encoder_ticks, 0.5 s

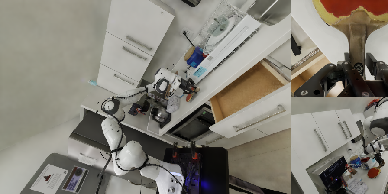R joints 32 45 -47 -110 47 137 68, 608 -128 64, 3 0 -100, 93 -36 3, 33. Camera -19 -764 544, 50 85 -16, 30 -34 -89
2411,2565,1518,798,2578,3603,2826,33

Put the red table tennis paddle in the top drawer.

2439,2543,1492,770,2550,3582,2837,0
